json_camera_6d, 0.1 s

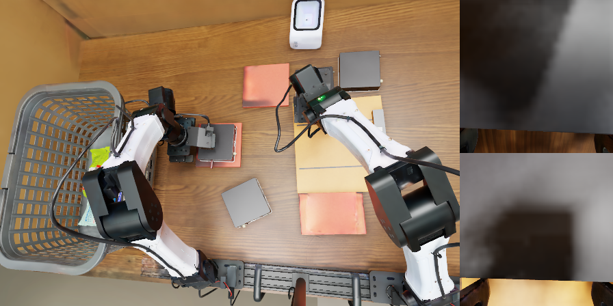R 238 -123 841, 21 -15 97, 98 -3 -21, 71. L -121 -24 926, 22 21 95, -3 98 -21, 80. Camera 858, -24 -21 -95
{"right": {"position": [0.238, -0.123, 0.841], "rotation": [-0.060, -0.988, -0.142, 0.977, -0.029, -0.212], "gripper": 0.071}, "left": {"position": [-0.121, -0.024, 0.926], "rotation": [0.975, -0.021, -0.221, -0.027, 0.977, -0.211], "gripper": 0.080}}

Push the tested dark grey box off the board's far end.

{"right": {"position": [0.241, -0.154, 0.857], "rotation": [-0.082, -0.985, -0.155, 0.971, -0.044, -0.235], "gripper": 0.070}, "left": {"position": [-0.121, -0.024, 0.926], "rotation": [0.975, -0.020, -0.221, -0.028, 0.977, -0.211], "gripper": 0.080}}
